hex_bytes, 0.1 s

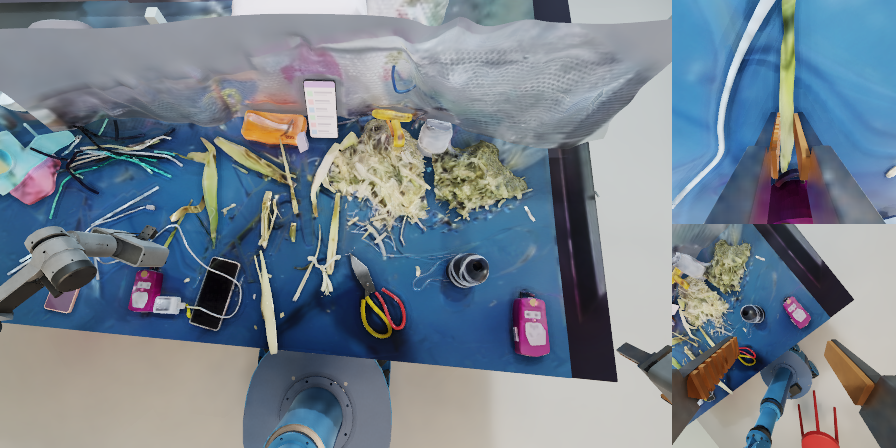R 343 460 -67, 2 95 32, 66 23 -71, 68. L -519 786 167, 5 99 15, 93 0 -36, 9. Camera 800, -8 96 28, 100 9 0

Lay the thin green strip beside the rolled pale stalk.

800800800800800800000800800800800800800FFF
